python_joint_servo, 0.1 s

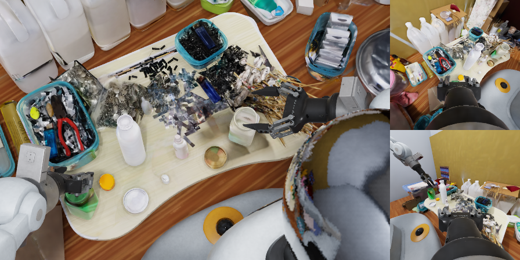R joints -100 53 41 126 20 -22 -41, 359 -136 169, 57 69 -45, 76 -65 -2, 76. L joints 107 17 -41 -122 -90 25 -3, 396 241 137, 37 -34 -86, -60 -80 6, 57. Camera -34 177 1230, 35 -16 -92, -43 -90 0
right.servo_j([-1.737, 0.933, 0.723, 2.194, 0.346, -0.389, -0.712])
right.gripper.move(0.076)
left.servo_j([1.871, 0.288, -0.715, -2.138, -1.564, 0.435, -0.053])
left.gripper.move(0.057)

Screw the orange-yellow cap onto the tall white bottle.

right.servo_j([-1.603, 0.913, 0.594, 2.135, 0.326, -0.368, -0.740])
left.servo_j([1.976, 0.438, -0.801, -2.100, -1.625, 0.434, -0.055])
left.gripper.move(0.056)
